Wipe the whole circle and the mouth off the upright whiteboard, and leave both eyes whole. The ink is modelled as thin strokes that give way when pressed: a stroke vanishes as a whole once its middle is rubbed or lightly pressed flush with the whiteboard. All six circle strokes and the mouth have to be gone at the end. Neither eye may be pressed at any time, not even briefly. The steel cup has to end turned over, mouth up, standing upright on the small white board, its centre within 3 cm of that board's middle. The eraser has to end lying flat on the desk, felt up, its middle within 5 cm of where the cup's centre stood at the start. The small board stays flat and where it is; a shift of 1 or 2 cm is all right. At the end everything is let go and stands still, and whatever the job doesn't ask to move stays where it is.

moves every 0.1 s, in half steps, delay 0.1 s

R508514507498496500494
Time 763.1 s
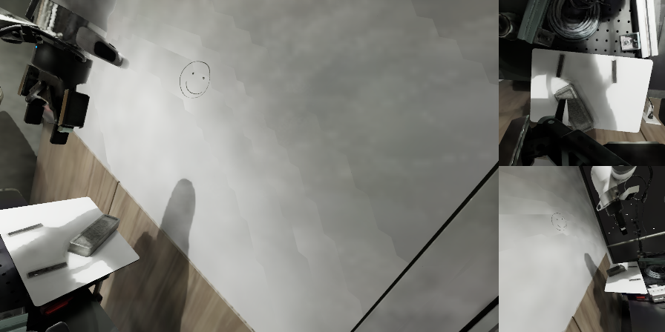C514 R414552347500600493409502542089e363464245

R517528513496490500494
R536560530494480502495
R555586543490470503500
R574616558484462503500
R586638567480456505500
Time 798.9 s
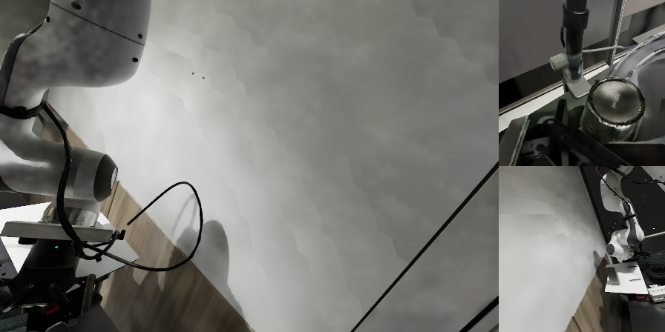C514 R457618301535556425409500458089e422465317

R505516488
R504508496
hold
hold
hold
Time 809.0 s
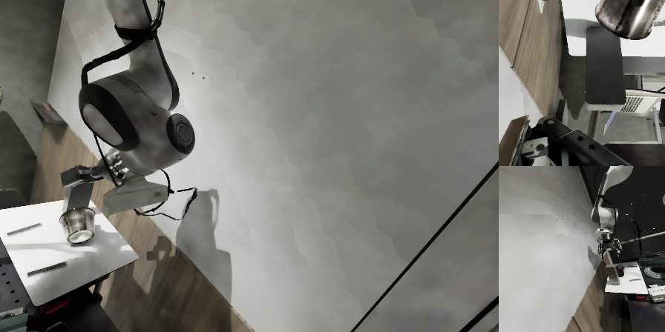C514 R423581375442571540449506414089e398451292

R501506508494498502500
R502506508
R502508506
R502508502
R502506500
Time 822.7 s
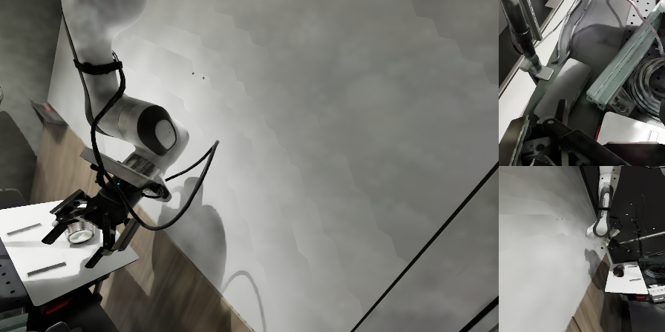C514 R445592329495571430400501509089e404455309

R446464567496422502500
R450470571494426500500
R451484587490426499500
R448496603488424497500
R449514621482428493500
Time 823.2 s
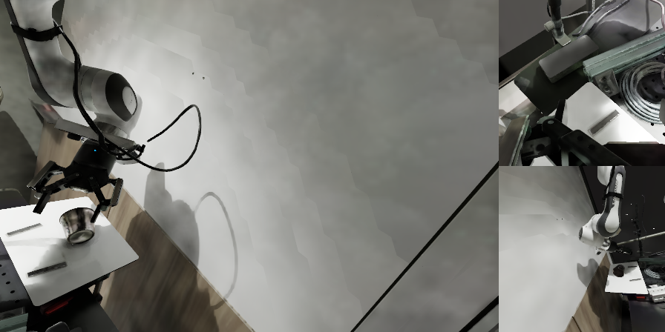C514 R433588344529570434407504464089e394454310

R450530635479432489500
R458540633477444489500
R466548622479456489500
R478546598481468491500
R489540577486478493500
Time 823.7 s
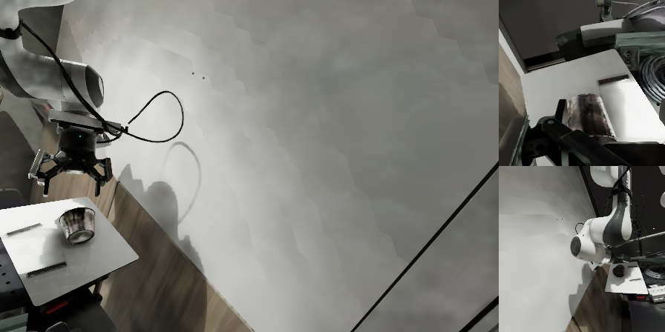C514 R423591364555562444426505433089e391458321

R497528552490486495500
R504518536492492497500
R506510526494496496500
R505508520494496498500
R503508518496496498500
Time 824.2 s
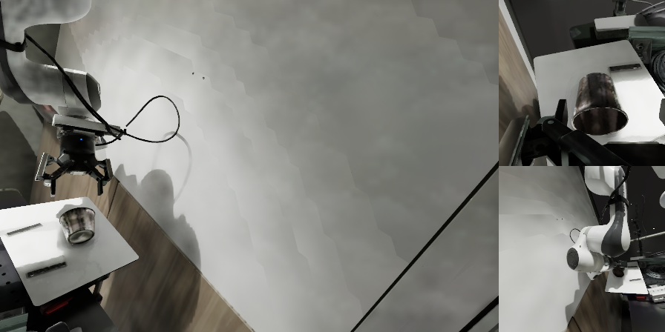C514 R422593369558559445429504430089e392462329

R503510516494496498500
R503510514494496498500
R501510510
R500506506
hold
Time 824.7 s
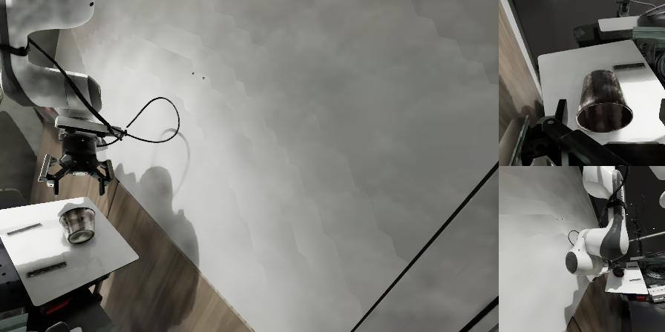C514 R422595371560557444430503428089e392464331

hold
R502496500
R502496498
R502496498
R502496498
R502496498
R502496498
R500496498
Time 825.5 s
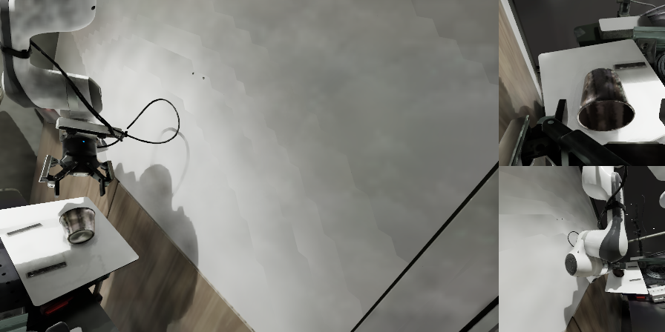C514 R423595371560557444430503428089e393464332

R500496498
R500496498
R509512489
R517530481
R530558468502498500500
R540584461502496502500
R540594459
R536598462
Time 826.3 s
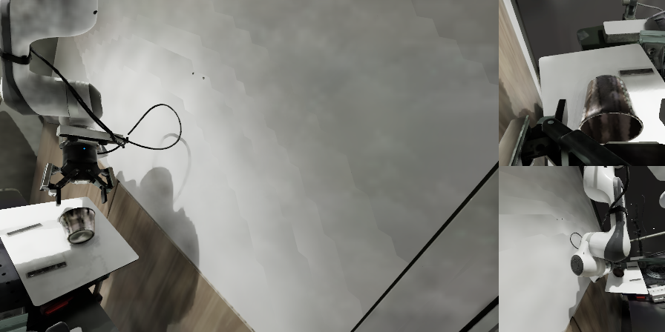C514 R429600366562556445433502426089e394465333

R526582468506502502500
R521566477506502502500
R509548487506504502500
R502534494506504502500
R496528498508504501500
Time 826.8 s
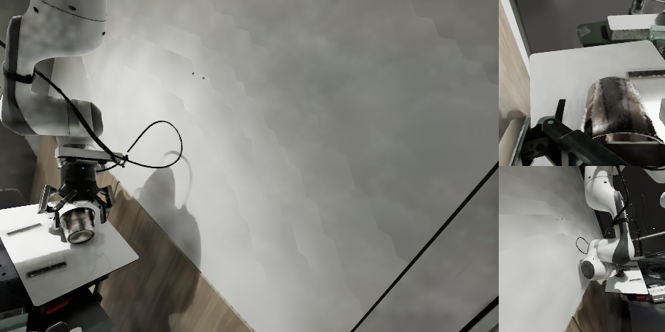C514 R433608362562555445433501426089e397468336

R494526500508504501500
R494526500508504501500
R496526500508504501500
R496522498
R498518496
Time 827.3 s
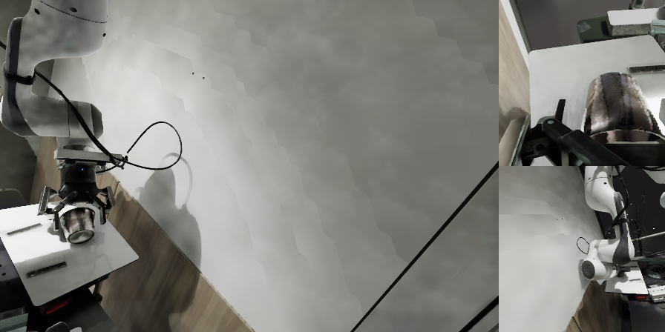C514 R433610362562557446432503426089e397468336

R496510498
R496504500
R496500502
R498496502
R500496502
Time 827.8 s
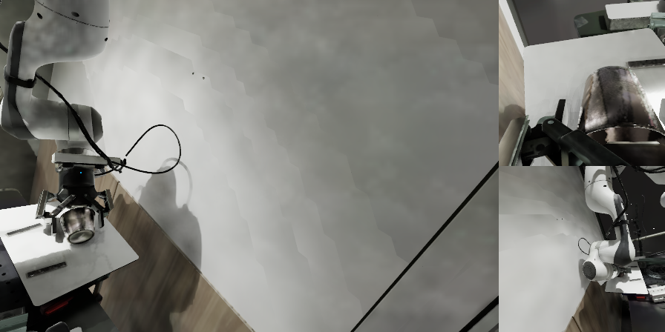C514 R432612362561558446432503427089e398469337

R502496502
R502496500
R502496502
R502496502
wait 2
R500496502498498500460
R500496500498498500460
R500496500498500500460
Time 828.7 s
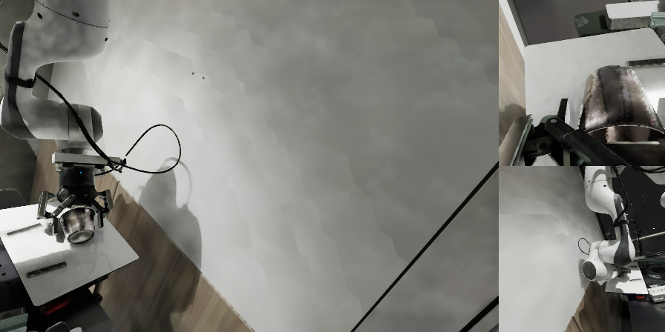C514 R433612362561558446432503427076e398469337

R500496500498500500460
R500498498498500500460
R500498498498500500460
R500498498498500500460
hold
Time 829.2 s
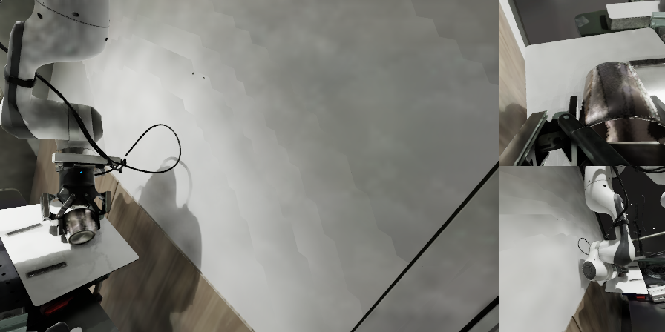C514 R433612362561558446432503427069e398469337

hold
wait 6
R500486502504500506490
R500474506509498511490
R501456510520496525490
R499446510530494536490
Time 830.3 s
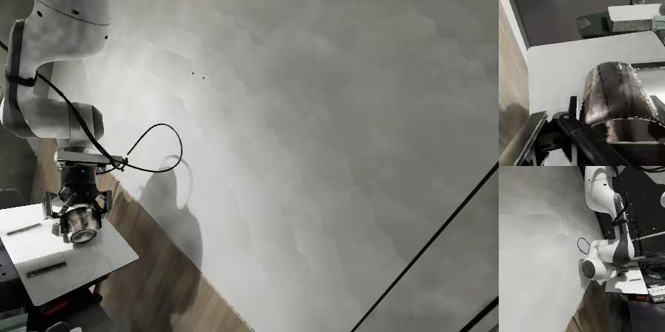C514 R433610363560559447433502426069e398467335

R496450502537494544490
R494456494539494544490
R487468491539492544490
R481480489539492544490
R477488491541492548490
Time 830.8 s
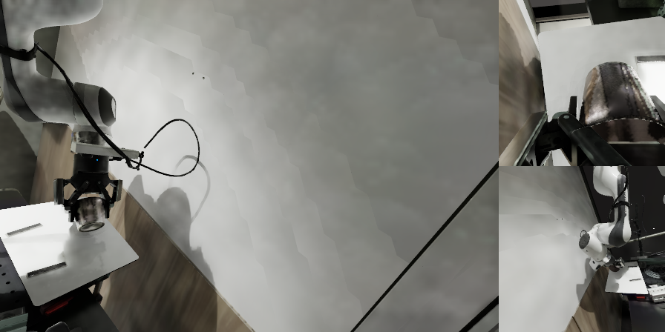C514 R433603366542583463435499424069e397456316

R480490495543492549490
R484490497547490551490
R486490499549490553490
R488490499549490549490
R490490499549492545490
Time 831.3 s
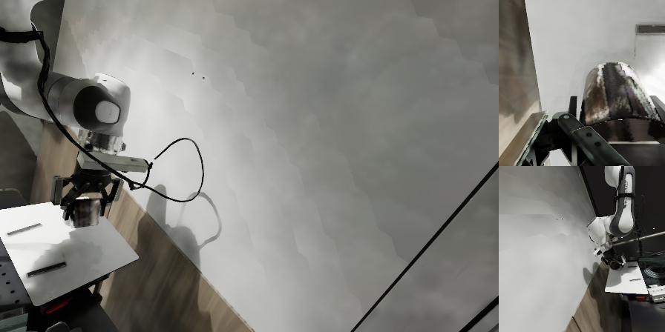C514 R429603366508599487440495420069e395452303

R492492501545492539490
R492494501540492536490
R494498502540492534490
R496500502538494534490
R496512494534494532490
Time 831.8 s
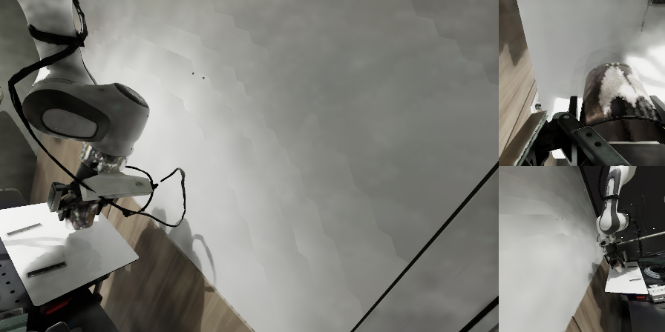C514 R426603366480597513445499417069e395451299

R495524490530494532490
R499532492524496525490
R508540494515498517490
R512540497507500510490
R516538499
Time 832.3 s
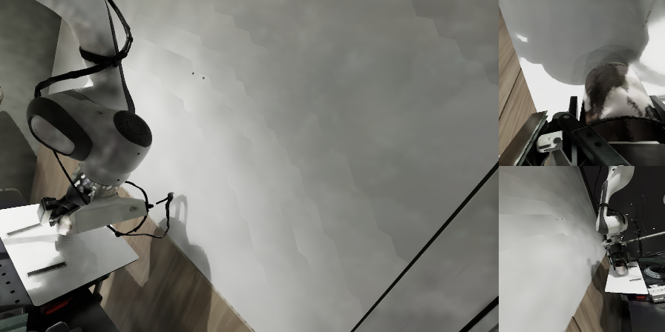C514 R422607365464590526448504415069e398452302

R518528499
R518518499
R518512499
R516506497
R516506497
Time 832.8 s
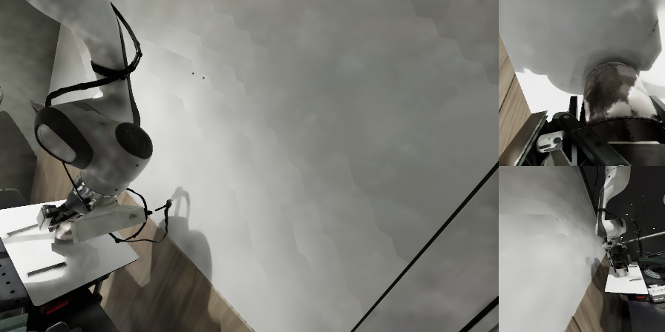C514 R423610365463589526449503414069e401454307

R516506495
R516506495
R512504495
R508504498
hold
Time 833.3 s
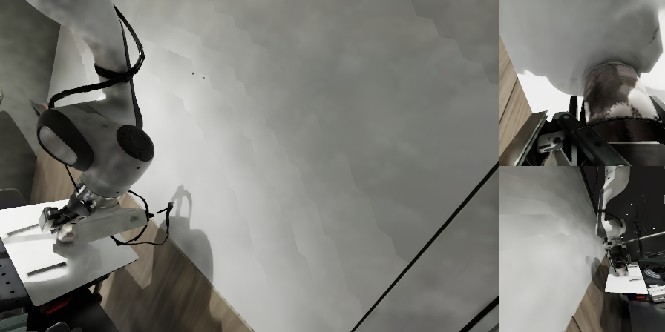C514 R424611365463589526447503415069e401454307

hold
hold
hold
hold
R498498500500500500520
R498498500500500500520
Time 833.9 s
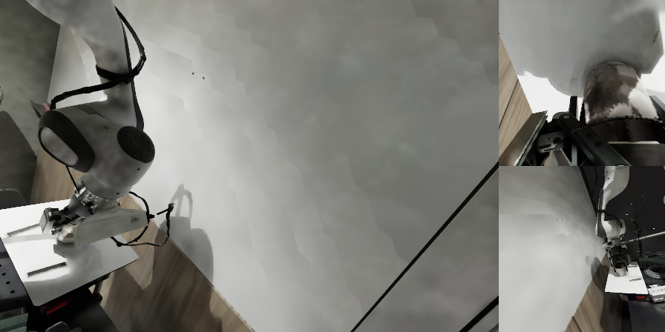C514 R425611365463589526447503415069e402454308

R498498500500500500520
R498498500500500500512
hold
hold
hold
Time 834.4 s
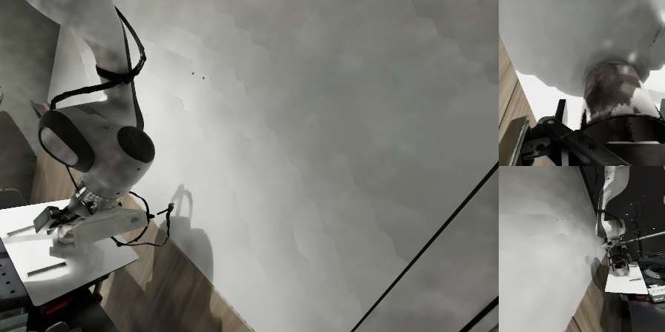C514 R425611365463589526447503415089e401454307

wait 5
R498482500
R500466498
R504430500
R506398498
R510382501
R512378501
R510400499
